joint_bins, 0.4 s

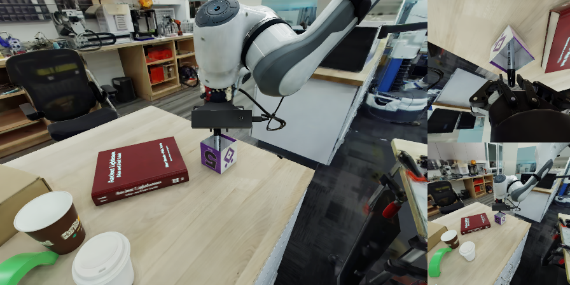R joints -3 33 16 -105 -52 133 113, 665 60 105, 21 -42 -89, 89 45 0, 44. Camera 420 530 408, 41 -72 -56, -88 -48 -2

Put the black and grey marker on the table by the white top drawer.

128 129 128 129 128 128 127 1
